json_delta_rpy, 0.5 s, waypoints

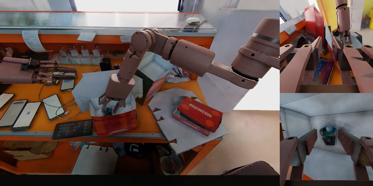R 402 134 115, 0 41 -91, 18 -90 -41, 45. L 444 252 276, 24 -93 -27, -94 -16 -30, 22. Base. Head 0 46. Camera 58 0 575, 69 0 -72, 0 -100 0

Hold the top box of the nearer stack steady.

{"right": {"position": {"x": -12.4, "y": -6.8, "z": 67.8}, "rotation": {"roll": 2.4, "pitch": -5.1, "yaw": 0.6}, "grip": 0.30}, "left": {"position": {"x": 0.0, "y": 0.1, "z": -0.2}, "grip": 0.28}, "head": {"pan": 0.0, "tilt": -0.1}}
